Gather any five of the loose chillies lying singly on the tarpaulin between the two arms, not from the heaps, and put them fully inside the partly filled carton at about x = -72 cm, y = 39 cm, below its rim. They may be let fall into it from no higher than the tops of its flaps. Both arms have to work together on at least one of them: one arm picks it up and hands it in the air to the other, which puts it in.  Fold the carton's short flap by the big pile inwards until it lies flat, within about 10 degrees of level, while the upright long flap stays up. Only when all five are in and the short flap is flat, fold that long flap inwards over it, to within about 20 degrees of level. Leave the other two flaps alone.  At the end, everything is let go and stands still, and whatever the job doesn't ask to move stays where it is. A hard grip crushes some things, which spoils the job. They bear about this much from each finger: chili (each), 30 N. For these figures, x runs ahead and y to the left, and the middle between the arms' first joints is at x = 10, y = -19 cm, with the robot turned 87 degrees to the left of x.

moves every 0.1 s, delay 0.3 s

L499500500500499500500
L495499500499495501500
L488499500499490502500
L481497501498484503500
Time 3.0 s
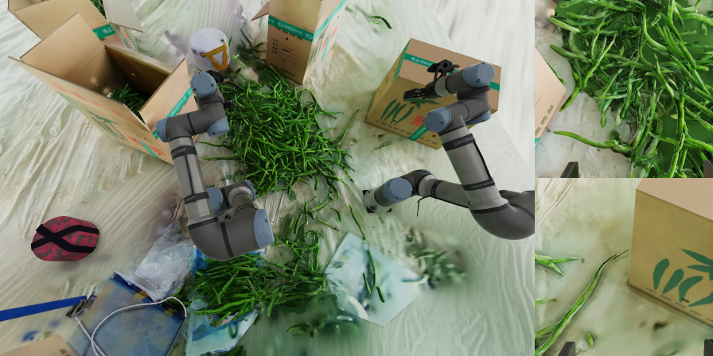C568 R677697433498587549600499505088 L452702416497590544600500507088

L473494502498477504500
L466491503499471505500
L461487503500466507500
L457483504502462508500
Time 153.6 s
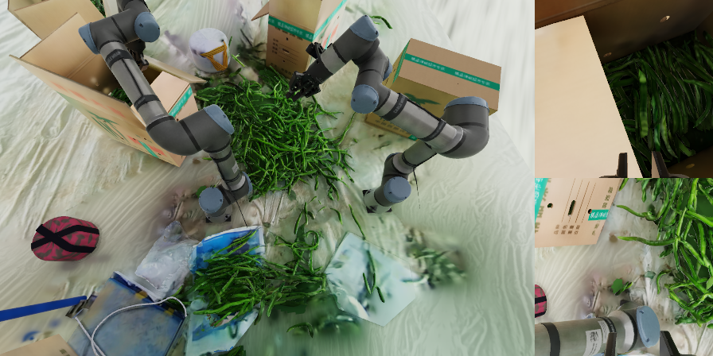C568 R527664399439579489578562513033 L364680445465593487432484572021

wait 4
L495494493500498500500
L482480472502495499500
L465460442505490498500
L453439409508485497500
L460447420508487498500
L461436400510484498500
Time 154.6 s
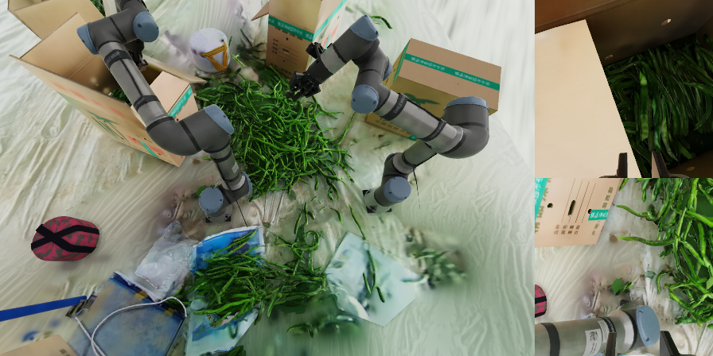C568 R527664399439579489578562513033 L362677441465593487431484570021

L468431388511482499500
L477444408509485499500
L485442403509484500500
L493448411508486501500
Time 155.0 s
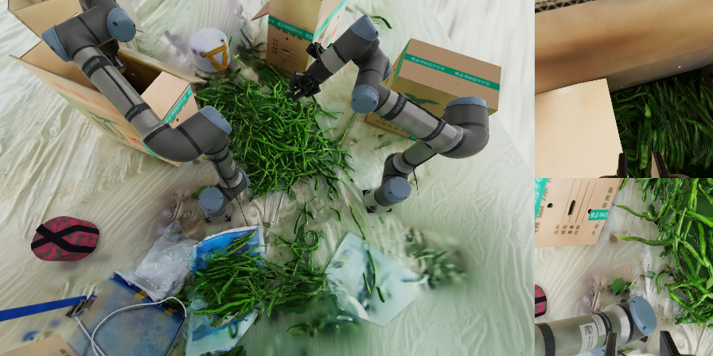C568 R527664399439579489578562513033 L351663418469595490422480559021

L498456425507488501500
L500469447505491501500
L501481468503495500500
L501490483502497500500
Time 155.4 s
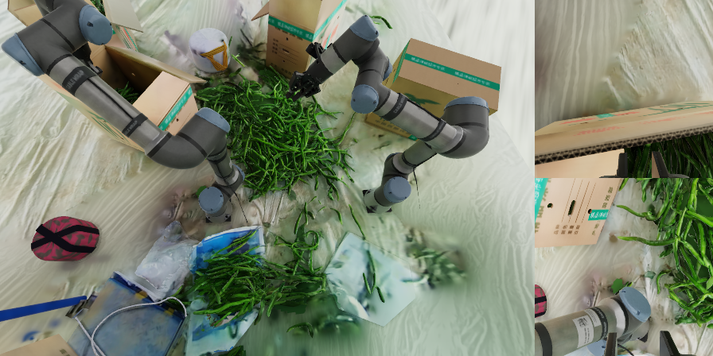C568 R527664399439579489578562513033 L347649395470595493415476547021

L501496492
L500498496
hold
hold
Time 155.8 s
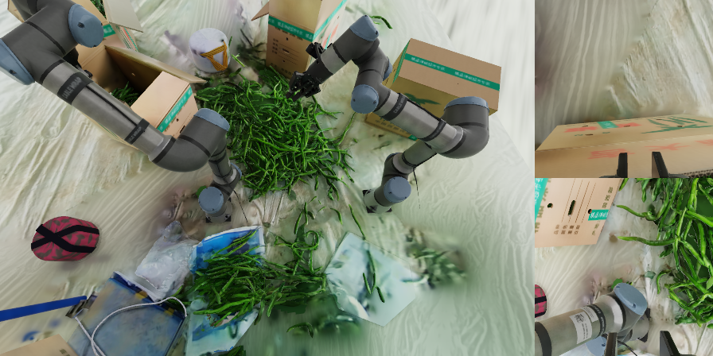C568 R527664399439579489578562513033 L348644388470595495413475543021

hold
hold
hold
L500506501503500498500
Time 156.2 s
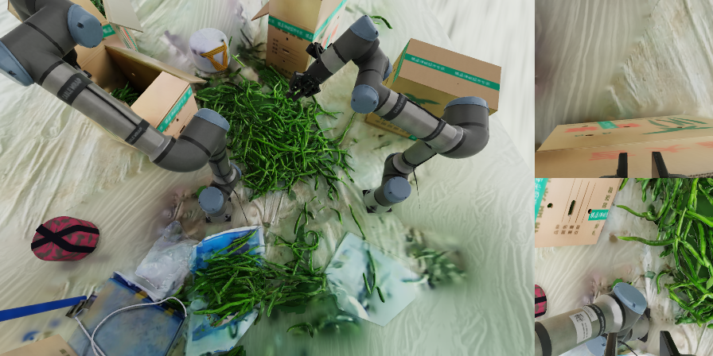C568 R527664399439579489578562513033 L348644387470595495413475542021

L500512502505500495500
L499518502508500493500
L499522502510500491500
L498524502511500490500
L498525502511500490500
L498525502511500489500
L499525502511500489500
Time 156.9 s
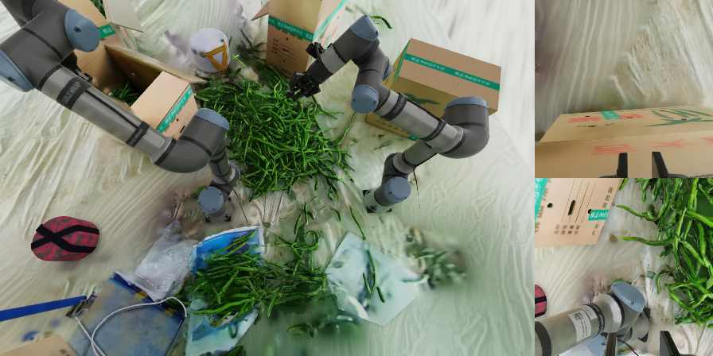C568 R527664399439579489578562513033 L347648387476597502411477541021

L499525502511500489500
L499525503512500489500
L499525503512500489500
L499524503512500489500
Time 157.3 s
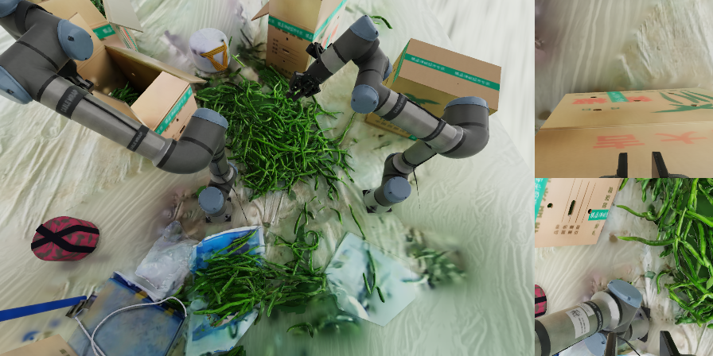C568 R527664399439579489578562513033 L347654388485598511410482539021

L501522507512501489500
L503521510512501488500
L505519513512501488500
L505516513511501490500
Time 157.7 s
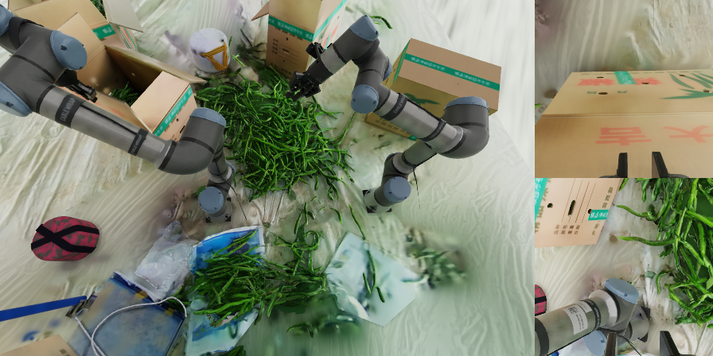C568 R527664399439579489578562513033 L347660389494598520408486537021

L505513515509501491500
L506511518508501492500
L507509520507501492500
L508508522506501493500
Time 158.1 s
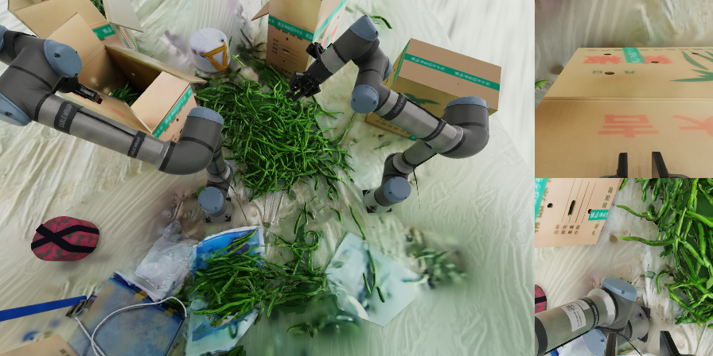C568 R527664399439579489578562513033 L348664392503595530408491537021

L509507523506502493500
L509507523506502493500
L508506520505501494500
L507507519503501495500
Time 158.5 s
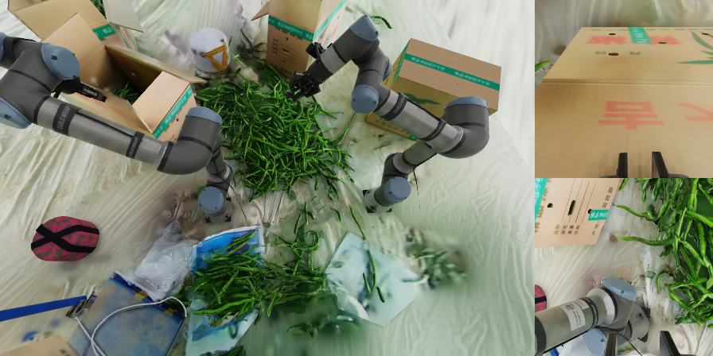C568 R527664399439579489578562513033 L350666396508593535407494537021

L507508519502501496500
L508510520501501497500
L508511521
L508511521
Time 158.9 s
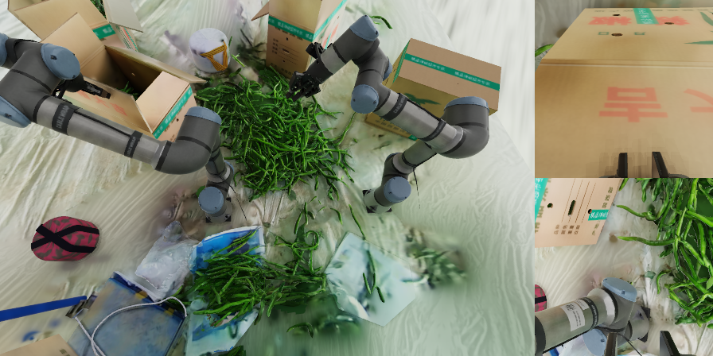C568 R527664399439579489578562513033 L352667401513591539408497538021

L508512521499500498500
L508511521
L507510519
L506512518498501499500
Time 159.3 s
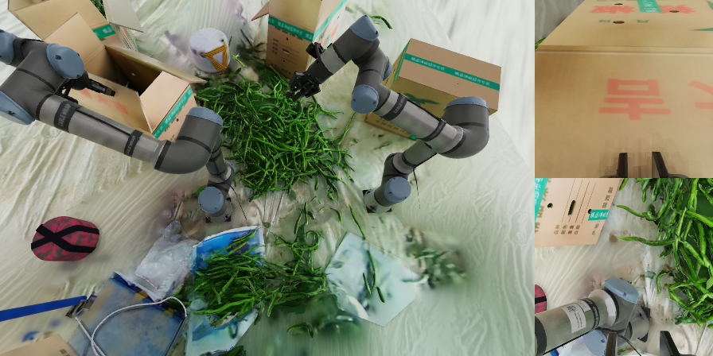C568 R527664399439579489578562513033 L354669406515591539408498539021

L506514518
L506516518498501500500
L506517518497500500500
L506517518
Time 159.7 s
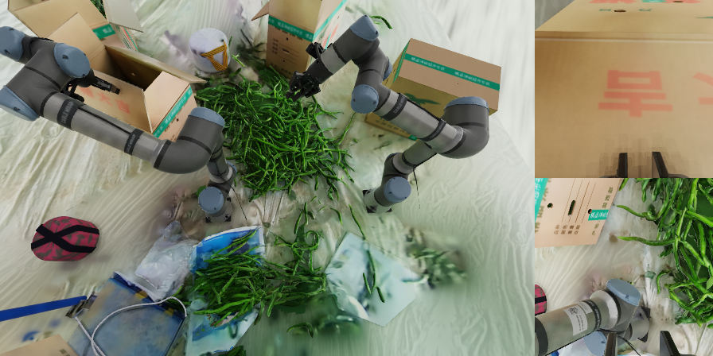C568 R527664399439579489578562513033 L355671411516591538408499539021

L506517518497500500500
L506517518497500501500
L505516516
L505517515497500501500
